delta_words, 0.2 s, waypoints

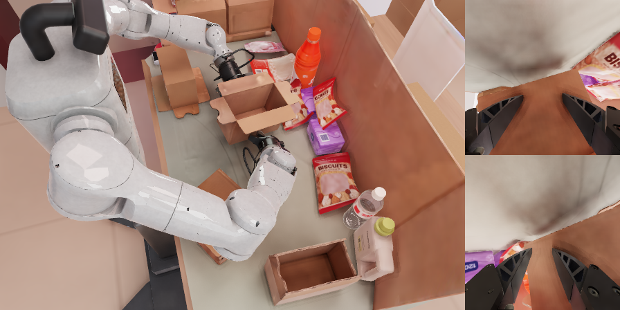R 125 914 633, -3 54 84, -90 -37 21, 38. L 50 901 758, 43 48 -77, 90 -14 42, 83. Camera 993, 0 86 51, 100 0 0

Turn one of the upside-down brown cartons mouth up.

R left 7 down 7 away 7 tipaway 1 cw 1 tipright 2 open 1 L right 6 down 8 near 1 tipaway 3 cw 2 tipright 3 close 1
